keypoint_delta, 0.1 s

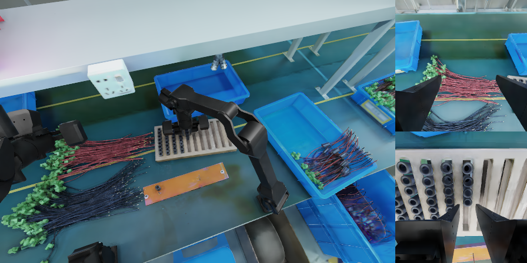R -47 659 362, 2 100 -2, 99 -2 16, 25. L -407 433 243, -22 66 72, 96 -1 29, 86. Camera 715, 0 87 49, 100 0 0

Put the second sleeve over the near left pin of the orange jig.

R500507501495500499504499500 L500500500500499500500499500
